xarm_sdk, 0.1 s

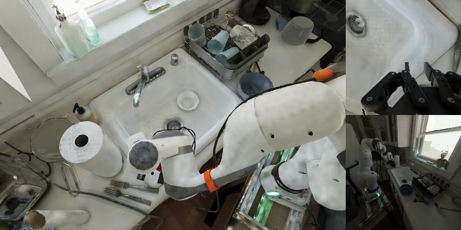R 520 279 62, 20 -10 -97, -30 94 -16, 32. Camera 335 373 835, 24 -39 -89, -84 -55 1
arm.set_servo_cartesian([520.0, 278.8, 61.6, -170.9, 9.1, -160.8])
arm.set_gripper_position(325)

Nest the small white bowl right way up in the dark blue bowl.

arm.set_servo_cartesian([507.4, 224.2, 74.4, -167.9, 7.8, -160.9])
arm.set_gripper_position(318)
